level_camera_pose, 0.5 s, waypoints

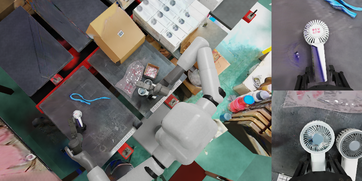R 86 1330 262, -26 96 9, 36 0 93, 28. L -400 1331 30, -18 85 50, 94 -1 34, 44. Camera 1357, 0 98 21, 100 0 0
R522832315474596509536500593028 L400833258482585550594499534044

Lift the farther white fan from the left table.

R522834315474596510536500593044 L400834257482585550594500535016
